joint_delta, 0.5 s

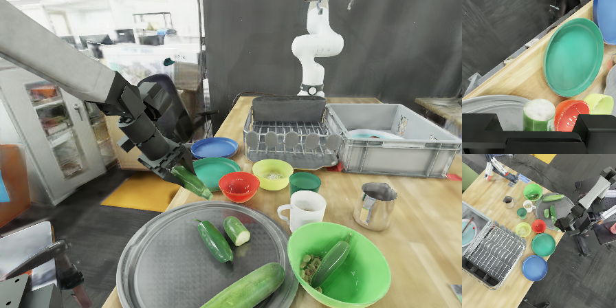R joints 39 101 60 -24 7 -72, 339 192 98, 40 17 -90, 85 29 44, 32. Camera 242 -279 405, 37 81 -46, 90 -43 -5

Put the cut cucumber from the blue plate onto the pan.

R448424392494499528490
